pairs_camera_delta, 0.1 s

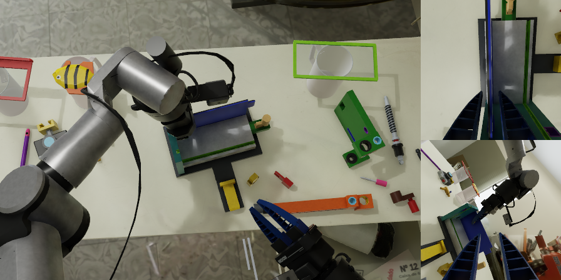R 95 129 953, -72 -68 13, 36 -53 -77, 29. L -45 -45 1093, 24 21 95, 27 92 -27, 25. Camera 1125, 0 -28 -96

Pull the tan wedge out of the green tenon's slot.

R: position x=+0 y=+0 z=+0 rotation rx=-0.1 ry=+0.1 rz=+0.0 grip=+1 | L: position x=+1 y=+0 z=+0 rotation rx=+0.1 ry=+0.2 rz=+0.5 grip=+3
